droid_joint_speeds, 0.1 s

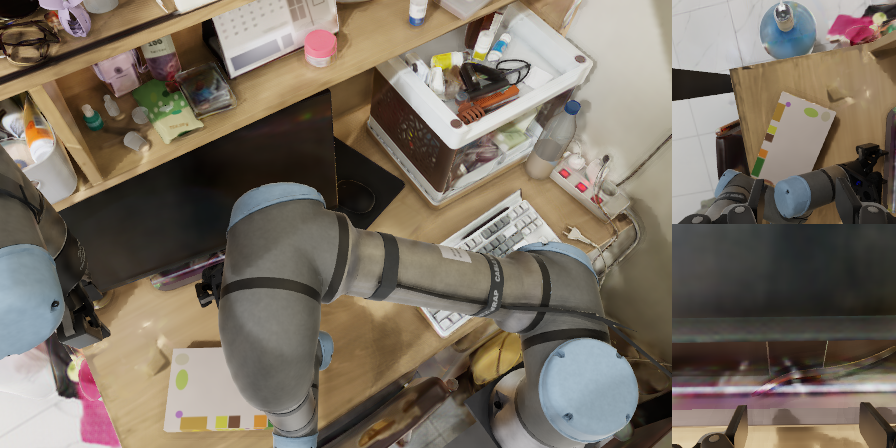R joints -33 -159 -113 32 41 52, 586 -11 42, 81 -12 -57, -15 -99 0, 78. L joints -89 -78 -106 -90 91 -81, 384 179 494, -7 1 -100, 99 -16 -7, 52. Camera 36 52 1127, 42 -26 -87, -53 -85 0

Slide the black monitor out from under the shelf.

[-0.19, -0.07, 0.27, -0.03, 0.11, -0.23, 0.11, 0.00, 0.00, 0.00, 0.00, 0.00, 0.00, 0.41]
